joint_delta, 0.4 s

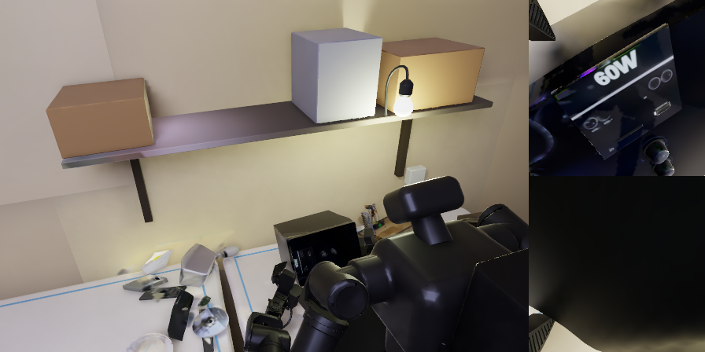R joints -15 -31 39 -88 -14 -4 19, 535 -3 79, 61 76 -24, 79 -56 25, 108. L joints 21 35 -6 -110 12 -11 -21, 430 139 115, 77 -63 -12, -64 -73 -24, 108. Camera -503 522 1060, 84 -23 -48, -29 -96 -4

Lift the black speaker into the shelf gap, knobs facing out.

R512494500469503496492500 L511503504486497483500500
